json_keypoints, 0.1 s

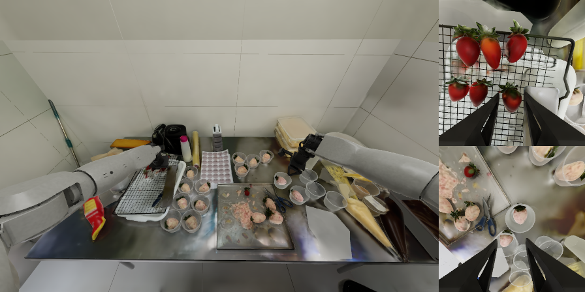R 675 -315 170, 9 15 -98, 86 -51 0, 51. L 763 415 94, 34 4 -94, 12 -99 0, 45. Base. Camera 151 61 780, 77 1 -64, 1 -100 0
{"right": {"points": [665.1, -333.5, 287.8, 644.8, -296.9, 169.9, 706.1, -333.3, 169.5]}, "left": {"points": [722.0, 410.1, 206.6, 766.9, 382.8, 93.9, 758.7, 447.4, 93.8]}, "base": [0.0, 0.0, 0.000]}

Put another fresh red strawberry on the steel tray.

{"right": {"points": [665.0, -333.6, 287.7, 644.3, -296.6, 169.8, 706.3, -333.4, 169.4]}, "left": {"points": [722.2, 410.2, 206.7, 766.9, 382.6, 93.9, 758.7, 447.6, 93.8]}, "base": [-0.1, 0.1, 0.000]}
